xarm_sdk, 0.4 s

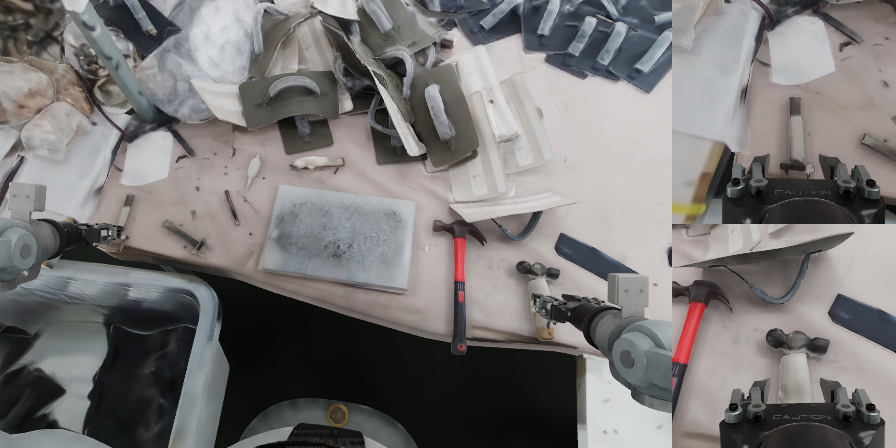R 393 -378 57, 50 5 -87, 10 -99 0, 56. L 419 510 50, 50 3 -87, 6 -100 0, 56. Camera 119 -5 870, 41 6 -91, 14 -99 0
right.set_servo_cartesian([393.3, -377.9, 56.8, 180.0, -30.0, 5.9])
right.set_gripper_position(474)
left.set_servo_cartesian([419.2, 510.0, 50.5, 179.9, -30.0, 3.7])
left.set_gripper_position(472)

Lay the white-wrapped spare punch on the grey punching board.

right.set_servo_cartesian([351.0, -375.8, 99.9, 180.1, -30.0, 5.9])
right.set_gripper_position(476)
left.set_servo_cartesian([419.1, 509.9, 50.6, 179.9, -30.0, 3.7])
left.set_gripper_position(475)
